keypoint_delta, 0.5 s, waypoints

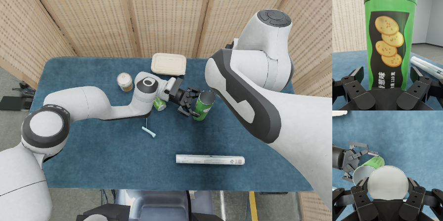R 223 599 318, -1 100 0, 99 1 -17, 66. L 169 759 318, 90 8 -42, -42 -2 -91, 83. Camera 854, 0 93 37, 100 0 0

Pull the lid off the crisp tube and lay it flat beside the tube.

R552547522545500504460498496 L456483523494502493501498500
